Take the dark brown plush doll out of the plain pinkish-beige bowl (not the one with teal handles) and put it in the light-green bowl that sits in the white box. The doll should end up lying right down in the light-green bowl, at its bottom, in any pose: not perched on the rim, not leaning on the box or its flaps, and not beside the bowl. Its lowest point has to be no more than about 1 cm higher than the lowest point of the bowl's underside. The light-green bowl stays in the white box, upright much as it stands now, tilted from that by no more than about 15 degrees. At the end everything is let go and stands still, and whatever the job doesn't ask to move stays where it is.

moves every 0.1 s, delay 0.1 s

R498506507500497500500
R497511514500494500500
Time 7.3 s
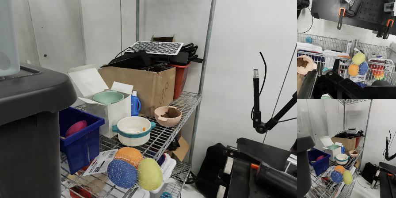C521 R550474340503600494470495405088e641399268

R492527534501485501500
R488540552501478502500
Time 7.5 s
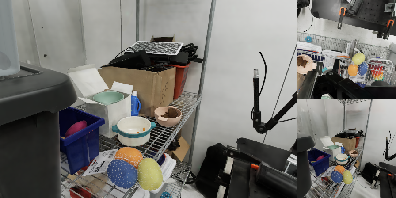C521 R550475341503600494473495404088e640399269

R485553567502471501500
R483561575502468500500
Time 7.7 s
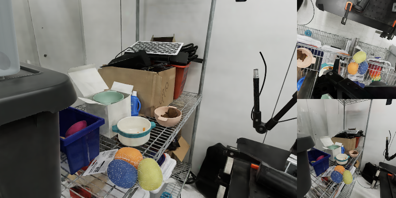C521 R548482351501600495488495401088e635398274

R481564578502466500492
R478563579503465500492
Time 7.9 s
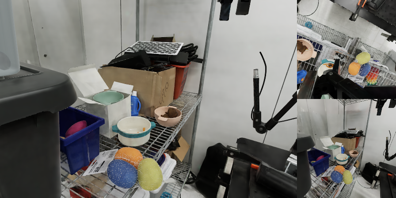C521 R546490358501600496500496400087e629397279

R477562580503465500488
R475561578502465501494
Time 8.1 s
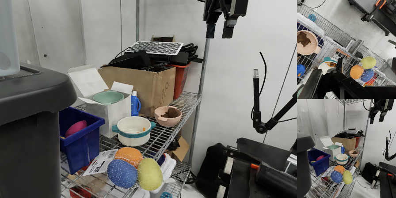C521 R544500369501600498518498402079e620397286

R474563577501465501491
R474565577502465501495
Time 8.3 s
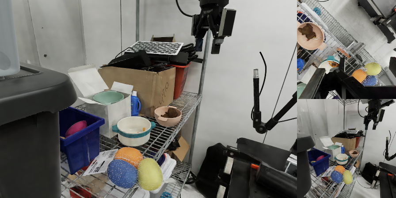C521 R542509379501600499535499406073e610399293

R475568577502466502490
R477571576502466502494
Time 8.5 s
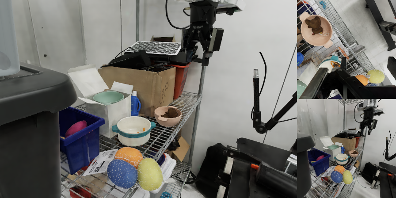C521 R538519389500600500551500414068e600402300

R478575573502466502493
R477577570501466502500
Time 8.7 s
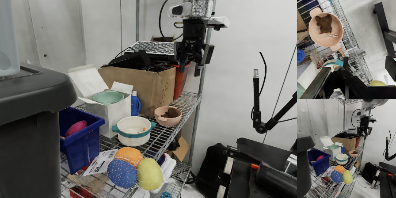C521 R536529399500600501565501424062e591408307

R477578564501476502500
R477578559500486503500
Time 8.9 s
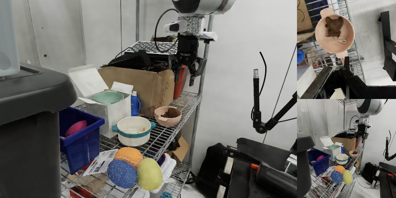C521 R535541408500600502576501435060e584416316

R479563546500494503500
R482548535500497503500
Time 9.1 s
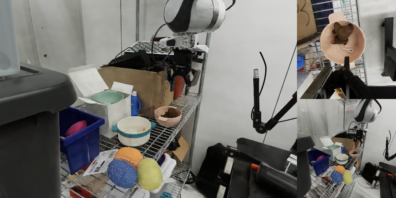C521 R533552415500600502581501441060e579424323

R484526523500498503500
R486509515500499504500
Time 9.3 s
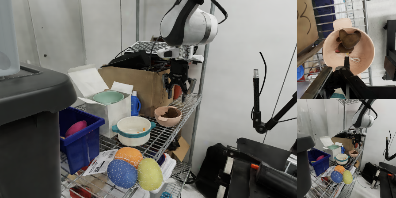C521 R532560419501600502581500442060e577431328

R488499510500499504500
R491495507500499504500
